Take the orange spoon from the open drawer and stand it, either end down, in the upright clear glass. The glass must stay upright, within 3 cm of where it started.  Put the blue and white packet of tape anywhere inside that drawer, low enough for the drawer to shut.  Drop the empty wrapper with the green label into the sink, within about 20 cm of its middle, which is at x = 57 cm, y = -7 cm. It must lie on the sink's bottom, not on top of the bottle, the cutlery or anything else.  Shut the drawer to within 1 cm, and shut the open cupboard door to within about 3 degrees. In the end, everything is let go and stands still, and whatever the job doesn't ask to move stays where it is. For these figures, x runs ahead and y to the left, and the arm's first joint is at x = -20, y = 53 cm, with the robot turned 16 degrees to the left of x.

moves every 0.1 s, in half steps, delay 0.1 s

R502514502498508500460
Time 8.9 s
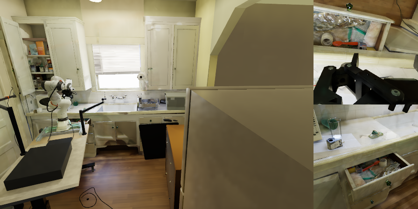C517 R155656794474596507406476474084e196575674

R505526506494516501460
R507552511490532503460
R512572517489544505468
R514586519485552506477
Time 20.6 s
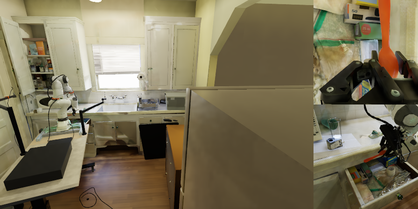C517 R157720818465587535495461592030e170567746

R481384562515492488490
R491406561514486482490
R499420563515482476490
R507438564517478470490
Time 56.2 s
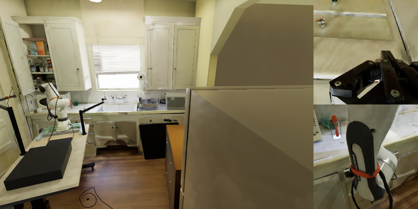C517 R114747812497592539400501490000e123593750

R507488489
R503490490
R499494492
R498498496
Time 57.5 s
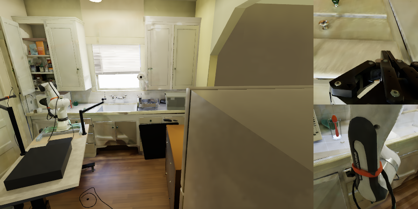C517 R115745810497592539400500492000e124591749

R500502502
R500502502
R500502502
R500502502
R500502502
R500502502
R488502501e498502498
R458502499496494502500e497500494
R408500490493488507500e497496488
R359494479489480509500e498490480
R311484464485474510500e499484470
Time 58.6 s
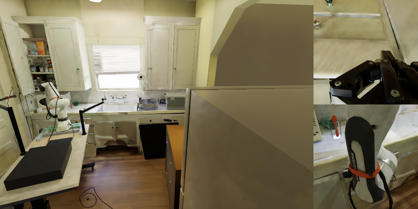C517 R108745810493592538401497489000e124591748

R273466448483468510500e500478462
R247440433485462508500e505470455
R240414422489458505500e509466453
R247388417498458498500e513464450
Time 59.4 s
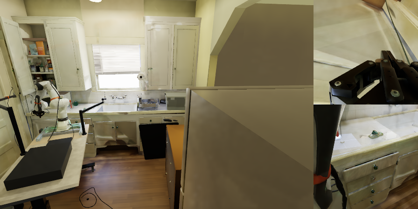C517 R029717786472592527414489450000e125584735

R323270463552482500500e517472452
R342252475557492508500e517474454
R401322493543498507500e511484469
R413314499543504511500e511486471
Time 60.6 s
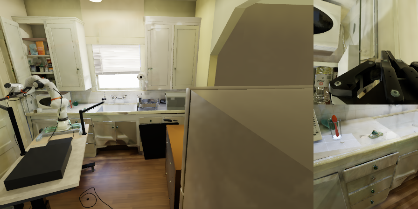C517 R000628774453553571416498446000e131576722

R504490514510504501500
R505494511508504499500
R505494511508504499500
R505494510508504499500
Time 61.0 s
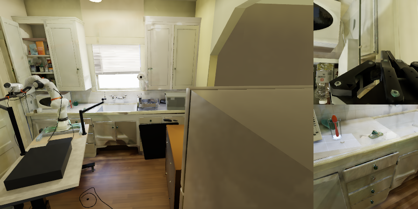C517 R000627774453552572416498446000e131576722

R503496508506502499500
R500498504
hold
hold
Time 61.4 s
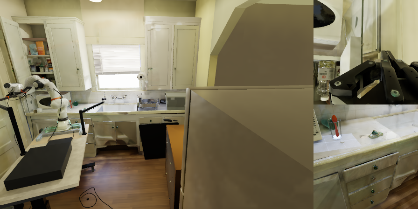C517 R000626775454550574415500447000e131576722

hold
hold
hold
hold
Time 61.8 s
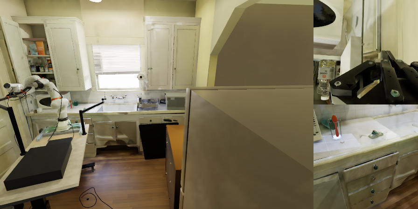C517 R000626776454550574415500448000e131576722

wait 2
R493498513
R489498525
R477500551
R467502568
R468504574
R470506574
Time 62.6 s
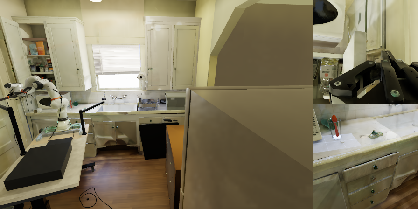C517 R000626784456548576414500449000e129578723

R488504558496496496500
R505502544496494496500
R523502530496494498500
R539502524496494498500
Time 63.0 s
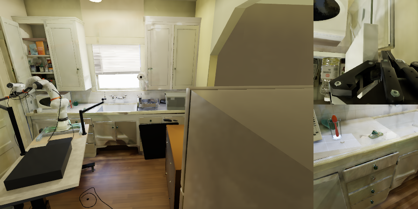C517 R000626791456548576414500449000e127579726

R566502537
R590502549498500496500
R607502559
R616500564498504498500
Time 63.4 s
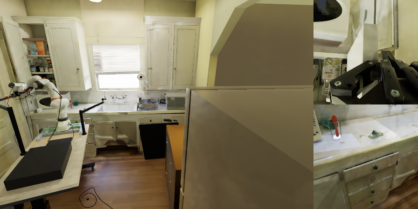C517 R000626793456549575414501449000e132576726

R618500570
R618500572498504500500
R615500574
R613500574498504500500
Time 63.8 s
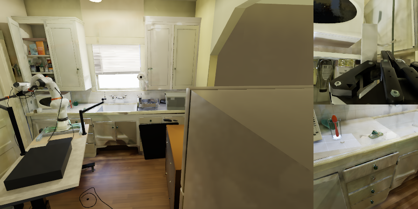C517 R000626800458549577412501452000e140571726

R607500575
R601500575498502500500
R595500574
R588500573498500500500
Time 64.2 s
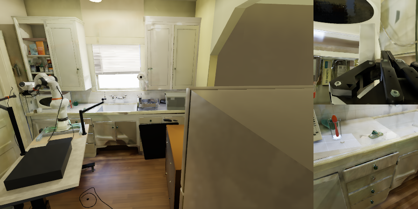C517 R014626810461549578411501455000e148568727

R582500573498500502500
R576500572
R570500571498500502500
R568500569
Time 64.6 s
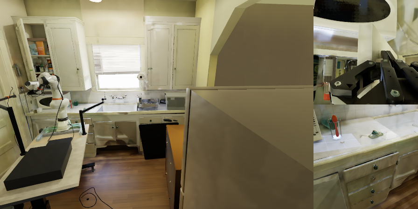C517 R027626823464549579409501458000e154566729

R564500569498500500500
R560502570
R558502570498498498500
R554502571
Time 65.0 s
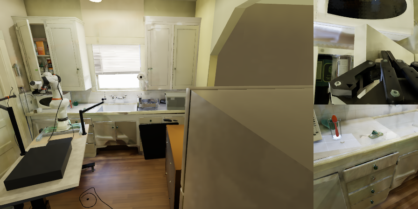C517 R035626834465549580408500461000e156566731

R550504573498498498500
R544504576
R537504580498498498500
R529502585498500498500
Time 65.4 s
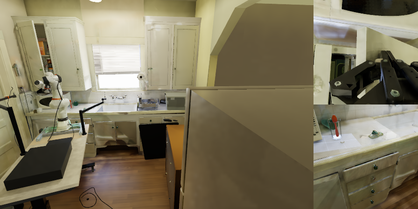C517 R044626847467549581407500462000e156566734

R524502590
R518500593498500500500
R512500595
R509500598500500500500
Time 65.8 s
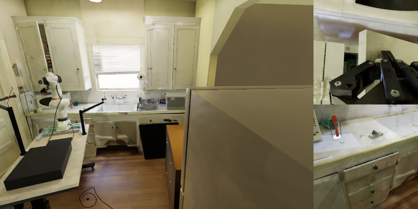C517 R049626858469550581406500465000e153568737

R505500600
R503500600500500500500
R499498599
R496498595
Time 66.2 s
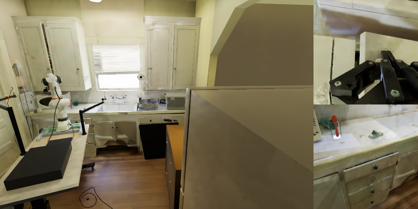C517 R051626872472550582406500467000e149571743

R492498577
R488498560500496500500
R488496542
R487496530
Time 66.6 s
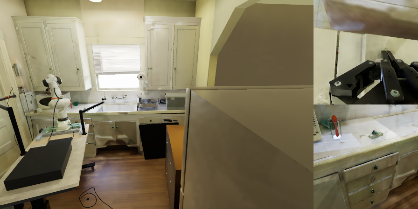C517 R052627883473550582405501468000e144576748

R489494525
R492496523
R494496523
R494496523
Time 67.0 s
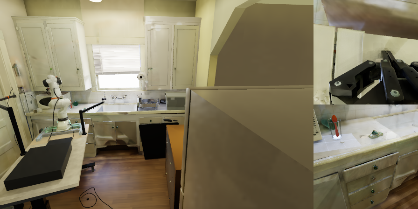C517 R051627886473550582405501468000e143577750

R495496525
R495496525
R503496510500496502540
R510496495502498502540
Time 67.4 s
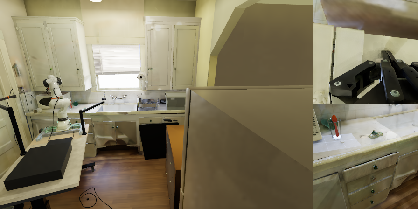C517 R050627886472550582406501467003e143578751

R521496468502498502540
R534496444500500502540
R550498420498500502540
R558500405496498502540
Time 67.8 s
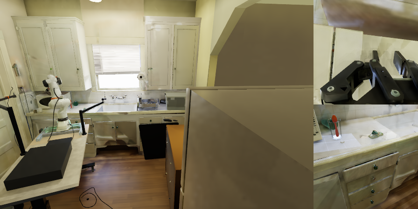C517 R051627884472549583406502467031e144577749

R551502418494498503540
R558506423494498503540
R559510431494498503532
R557512435494498503524
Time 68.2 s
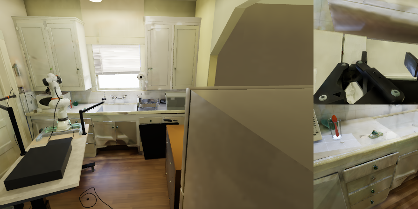C517 R057627874472548583406502467068e150571743

R546510445494498503515
R541506449494498503507
R535506454494498503500
R532504458
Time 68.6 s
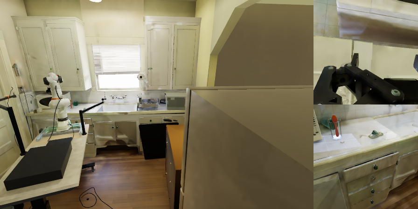C517 R062628870472549583406502467083e155568740

R530504461
R528502463
R528502463
R526502463
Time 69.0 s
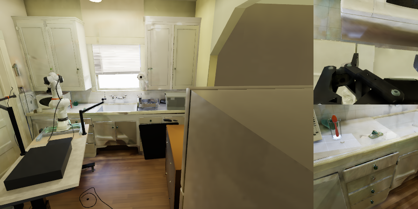C517 R064628867472549582406501467083e157567738

R525502467
R521500472
R517500476
R514498478
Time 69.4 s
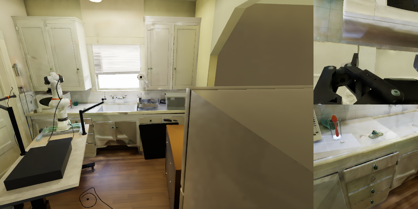C517 R066629866472549582406501467083e159566737

R512498479
R510498479
R512498481
R510498483
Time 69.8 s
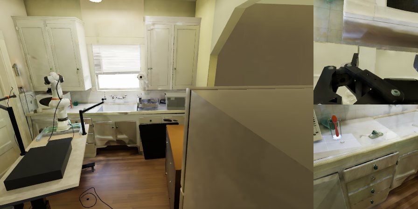C517 R066629865471550582406501466083e160566737

R509498489
R505498493
hold
hold
